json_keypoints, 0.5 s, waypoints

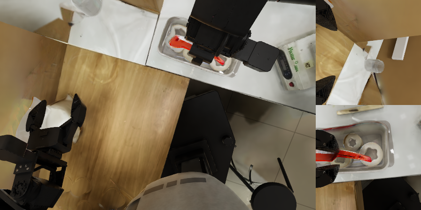R 347 -186 107, 0 0 -100, -72 69 0, 25. L 367 221 197, 79 -13 -60, -17 -99 -1, 92. Camera 281 -103 700, -6 15 -99, -35 -93 -12
{"right": {"points": [346.6, -185.8, 227.3, 362.8, -201.1, 107.3, 330.6, -170.1, 107.3]}, "left": {"points": [272.6, 236.8, 269.8, 357.6, 165.8, 197.1, 376.5, 276.6, 197.7]}}

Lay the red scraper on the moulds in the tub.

{"right": {"points": [346.6, -189.3, 228.1, 353.8, -196.2, 108.1, 339.3, -182.3, 108.1]}}
